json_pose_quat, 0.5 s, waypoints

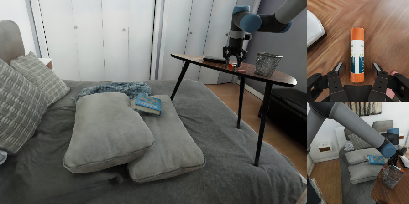R 637 -366 0, 1 -20 -98, -100 -7 0, 55. Camera 75 657 243, 70 -57 -44, -60 -80 7
{"arm": {"position": [0.637, -0.366, 0.000], "rotation": [0.071, 0.727, -0.679, 0.074], "gripper": 0.055}}

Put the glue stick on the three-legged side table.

{"arm": {"position": [0.637, -0.366, 0.035], "rotation": [0.071, 0.727, -0.679, 0.075]}}
